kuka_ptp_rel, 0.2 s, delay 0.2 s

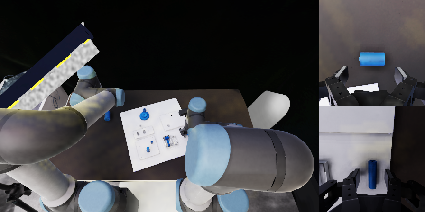R joints -185 -88 143 -145 -90 -25, 350 -146 31, -1 0 -100, 34 -94 0, 41. L joints -184 -81 120 -129 -90 -103, 480 351 101, 0 0 -100, 99 16 0, 75. Camera -87 9 934, 57 2 -82, 1 -100 -1

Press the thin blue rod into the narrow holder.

R: PTP_REL {A1 0.06, A2 -0.01, A3 0.08, A4 -0.17, A5 -0.14, A6 0.17}
R: GRIP(0.8)
L: GRIP(74.7)
